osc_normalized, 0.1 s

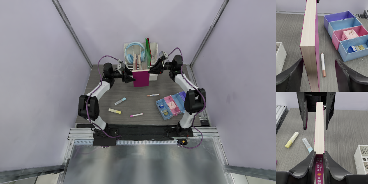R 383 -61 340, -7 100 3, 100 7 -3, 12. L 363 59 296, 4 -100 0, -100 -4 3, 46. Camera -167 10 966, 50 2 -86, 0 -100 -3

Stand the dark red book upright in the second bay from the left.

[0.000, 0.000, 0.000, 0.000, 0.000, 0.000, 1.00, -0.001, -0.006, 0.003, 0.000, 0.000, 0.000, -0.01]
